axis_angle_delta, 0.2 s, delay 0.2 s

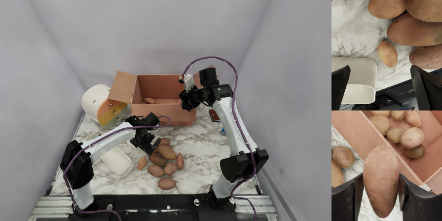R 411 -188 308, 55 50 -67, 72 -70 6, 49. L 255 51 109, 10 -8 -99, -60 -80 1, 92. Camera -59 -59 851, 62 -3 -78, -5 -100 0

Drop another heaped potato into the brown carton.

right gripper: 0.6
left position: -2.0 0.7 -0.6; rotation: 0.41 0.91 0.07 4.1; gripper: 9.2
